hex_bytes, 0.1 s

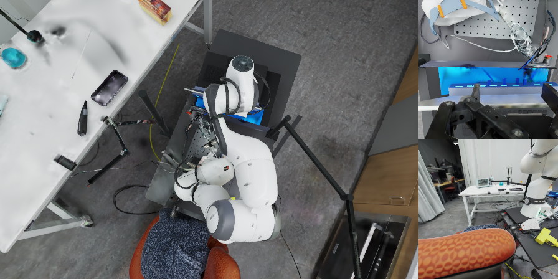R 93 975 416, -4 100 0, -96 -4 28, 88. Camera 1273, 0 97 25, 100 0 0

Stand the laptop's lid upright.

75A8017D280D8067F2005
